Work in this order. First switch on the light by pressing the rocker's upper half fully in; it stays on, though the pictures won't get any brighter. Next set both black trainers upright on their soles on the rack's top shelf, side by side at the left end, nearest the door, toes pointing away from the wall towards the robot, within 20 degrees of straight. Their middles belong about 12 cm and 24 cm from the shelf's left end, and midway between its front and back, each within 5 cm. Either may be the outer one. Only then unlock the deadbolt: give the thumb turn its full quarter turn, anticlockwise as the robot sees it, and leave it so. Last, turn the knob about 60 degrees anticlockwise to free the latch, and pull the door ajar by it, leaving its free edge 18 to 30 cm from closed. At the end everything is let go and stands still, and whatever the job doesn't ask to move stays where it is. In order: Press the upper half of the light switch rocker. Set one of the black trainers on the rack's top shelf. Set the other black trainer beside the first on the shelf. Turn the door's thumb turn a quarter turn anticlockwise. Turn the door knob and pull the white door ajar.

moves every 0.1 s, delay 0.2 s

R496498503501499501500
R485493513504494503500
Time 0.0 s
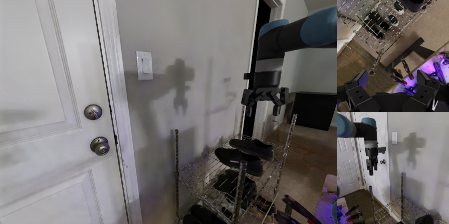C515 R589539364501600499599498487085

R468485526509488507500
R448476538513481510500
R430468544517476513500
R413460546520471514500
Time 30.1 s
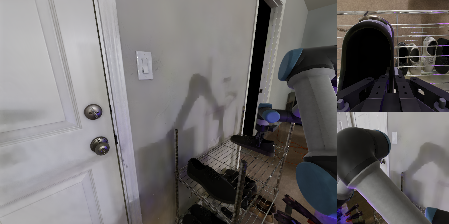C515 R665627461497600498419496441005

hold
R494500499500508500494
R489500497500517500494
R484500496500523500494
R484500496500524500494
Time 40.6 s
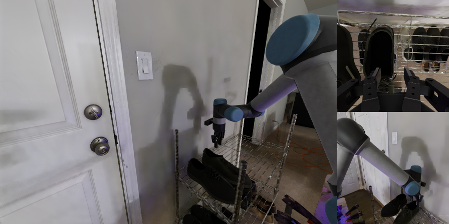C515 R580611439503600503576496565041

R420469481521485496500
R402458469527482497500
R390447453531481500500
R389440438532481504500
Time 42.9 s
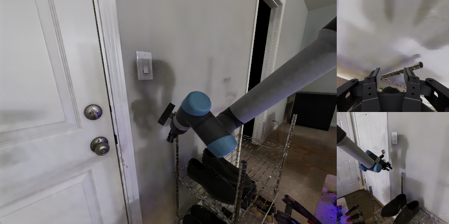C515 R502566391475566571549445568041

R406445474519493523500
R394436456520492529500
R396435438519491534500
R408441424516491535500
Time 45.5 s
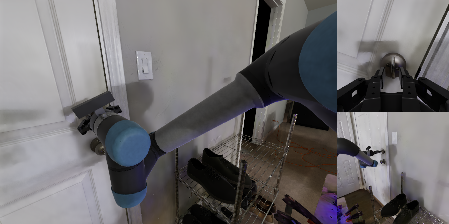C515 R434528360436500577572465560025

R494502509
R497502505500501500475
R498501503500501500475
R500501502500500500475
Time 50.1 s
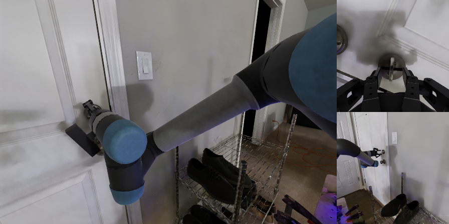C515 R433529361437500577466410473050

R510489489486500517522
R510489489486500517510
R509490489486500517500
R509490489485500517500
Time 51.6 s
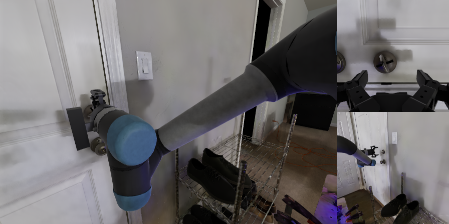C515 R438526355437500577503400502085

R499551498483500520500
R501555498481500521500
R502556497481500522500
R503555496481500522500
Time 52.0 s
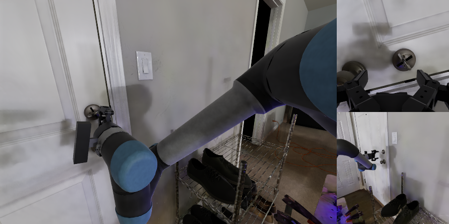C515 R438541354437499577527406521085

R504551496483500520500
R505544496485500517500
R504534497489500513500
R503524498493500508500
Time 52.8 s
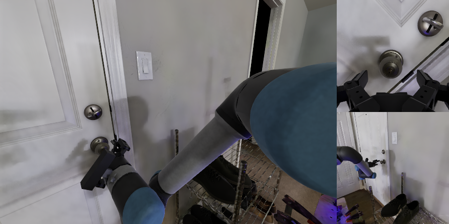C515 R440563353437499578555429544085

R500504500
R500503500
hold
hold
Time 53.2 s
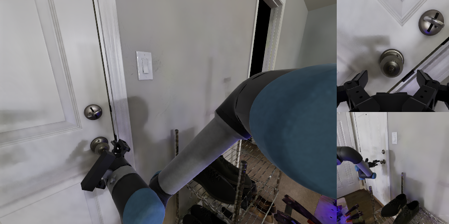C515 R440564353437500578555429545085

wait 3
R497500504
R494499508
R491500511
R491500512
R490501512
R491500513
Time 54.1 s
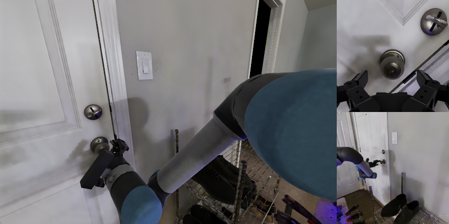C515 R438564355437500577555429545085

R491500513
R491500513
R492500511
R494501509
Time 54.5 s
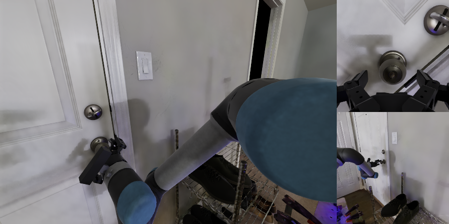C515 R435564359437500577555429545085

R497500506
R498500505
R499500504500500500460
R500500503500500500460
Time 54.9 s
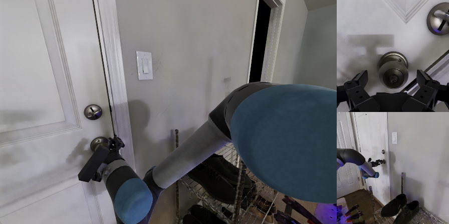C515 R433564361437500577555429545085

R500500503500500500460
R500499502500500500460
R501498502500500500460
R501499502500500500460
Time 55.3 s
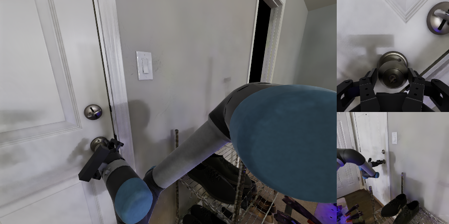C515 R433564361437500577555429545051

R500499502500500500460
R501499502500500499460
R500499502
R500499502
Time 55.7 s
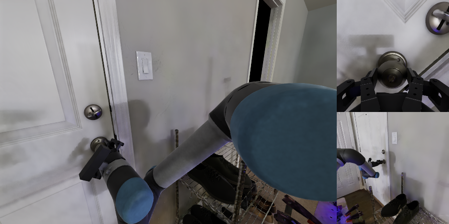C515 R433564361437499577555429545050

R500499502
R501499502
R501499502509500489490
R501499502518500479490
R500499502531500463490
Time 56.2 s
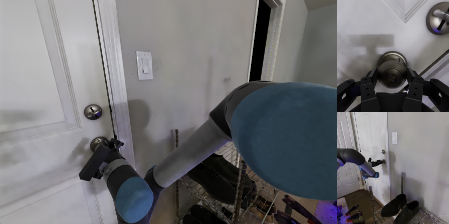C515 R433564361436500577554428544050

R501499502536500457490
R501499502539501453490
R501499502537500456490
R501498502527501468490
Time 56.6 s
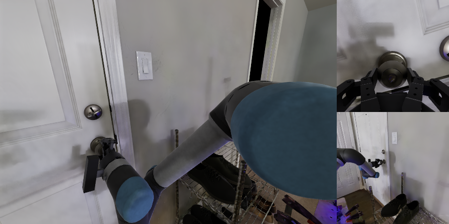C515 R433564361436500577508401507050

R501498502518500479490
R502498500507501492490
R503498499503501497490
R507498495
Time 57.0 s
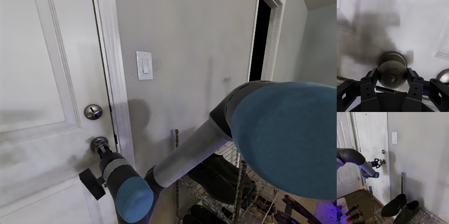C515 R433564361436500577476405480050

R509498491500502500490
R512498488500503500490
R512498488500503500490
R511498489500503500490
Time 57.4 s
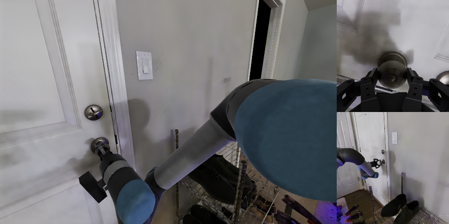C515 R436564358437500578476405481050

R511498489
R511498489500503500490
R511498489
R511498489497503505490
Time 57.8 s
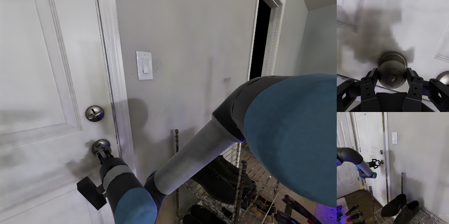C515 R439564353439501579475405481050

R511498488493503510490
R511498489492504512490
R511498489491503512490
R511498488492503512490
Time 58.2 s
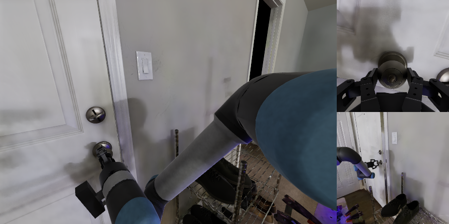C515 R442564349442500581483402488050

R511498488491503513490
R510498489492503513490
R510498489491503513490
R510498489492503512490
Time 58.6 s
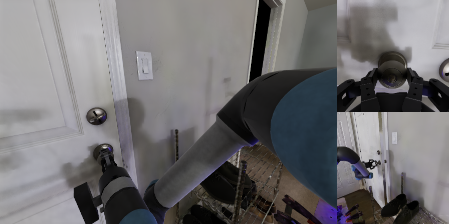C515 R445564344444500583498400499050

R511498488492503512490
R511498488492503513490
R511498488492503513490
R510499488492503513490
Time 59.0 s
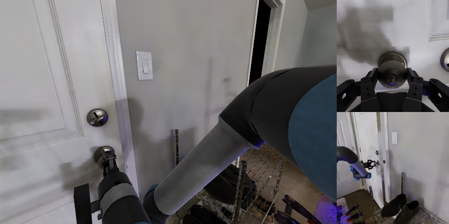C515 R448564340446500584513401509050

R510499488492503513490
R510499489493503512490
R510499488493503512490
R511499487492503513490
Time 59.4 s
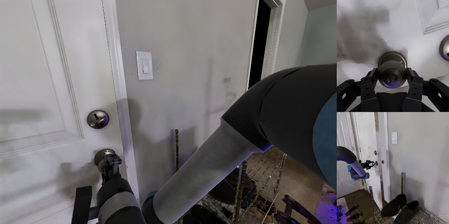C515 R450564335448500585527405516050

R510499488492503513490
R510499488493503513490
R510499488493503513490
R510499488493503513490
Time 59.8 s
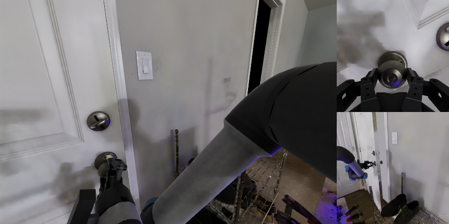C515 R453564330450500587543413525050

R510499488492503513490
R510499488493503513490
R510499488493503513490
R510499488496503508490
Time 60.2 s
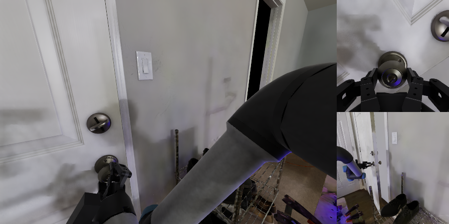C515 R455564325452500588557424531050

R510499488498503504490
R509499488500503500490
R509499488500503500490
R509499488500504500490
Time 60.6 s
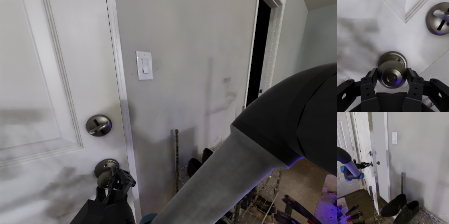C515 R458564320454500589563429532050

R508499491500503501490
R506499495
R504499500500501501525
R503499501500502501525
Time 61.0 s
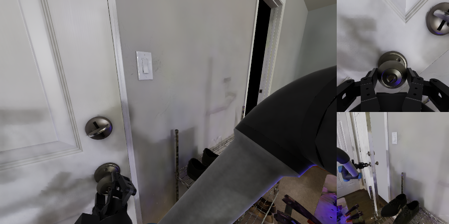C515 R459564316456500590563429531050

R503499502500501501525
R503499501500501500519
R502500501500500500506
hold
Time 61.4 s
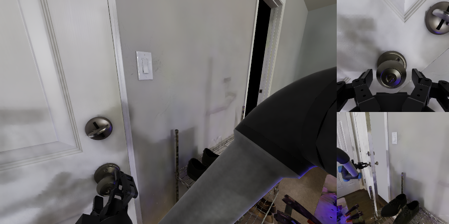C515 R460564316457500590564429530071

R500498500
hold
hold
hold
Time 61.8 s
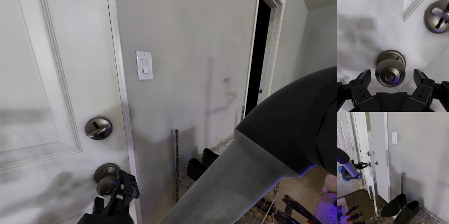C515 R460564316457500590564429530074

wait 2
R502496495500500500510
R504493491500500500510
R506490487500500500510
R506490487
R506490486
R506491487
